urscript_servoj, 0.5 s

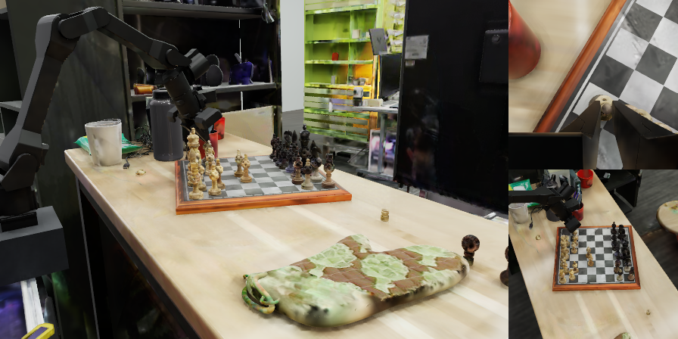R joints 17 115 88 -36 5 8, 470 126 90, 46 5 -89, 13 -99 1, 7. Camera -15 -892 324, 51 81 -28, 84 -54 -1
servoj([0.2903, 2.0144, 1.5412, -0.6283, 0.0819, 0.1357])
rq_move(235)

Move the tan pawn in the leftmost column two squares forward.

servoj([0.2898, 1.9996, 1.5918, -0.6960, 0.0819, 0.1353])
rq_move(252)
